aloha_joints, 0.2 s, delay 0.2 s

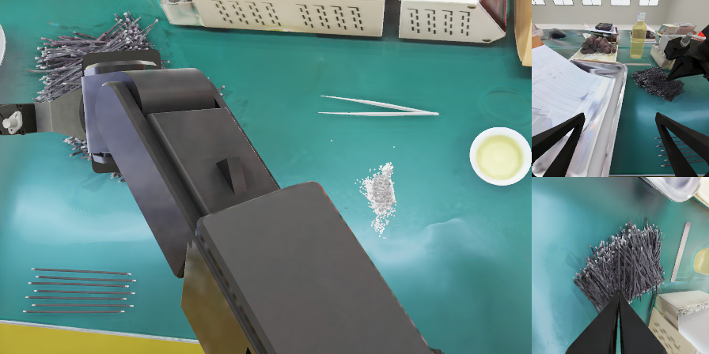R joints -65 -6 80 -29 -16 45 28, 590 65 46, 30 25 -92, 93 13 34, 0. L joints -5 -5 1 105 6 1 -32, 438 228 94, 93 -1 -38, -1 -100 0, 99. Camera 346 -166 813, 24 12 -96, 10 -99 -10
[-0.092, -0.090, 0.018, 1.836, 0.097, 0.010, -0.566, 0.99, -1.136, -0.107, 1.393, -0.514, -0.273, 0.785, 0.495, 0.00]

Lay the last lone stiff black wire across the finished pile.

[-0.090, -0.086, 0.014, 1.835, 0.092, 0.012, -0.567, 0.99, -1.133, -0.094, 1.387, -0.536, -0.278, 0.784, 0.515, 0.24]
